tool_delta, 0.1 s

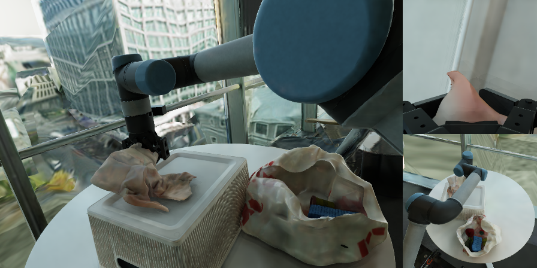R -188 292 624, 0 100 -1, 95 0 -30, 22. Camera 471, -4 33 94, 99 12 0

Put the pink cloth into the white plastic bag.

R497503481500500500478
